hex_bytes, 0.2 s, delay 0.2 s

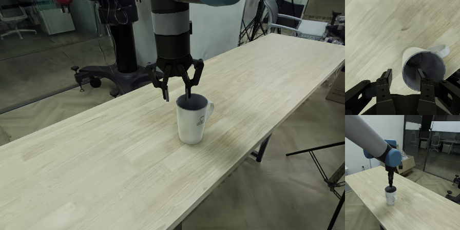R 4 258 430, 5 100 0, 100 -5 -3, 42. Camera 408, -2 60 80, 100 3 0

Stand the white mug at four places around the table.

7FF7F98398008008008D7
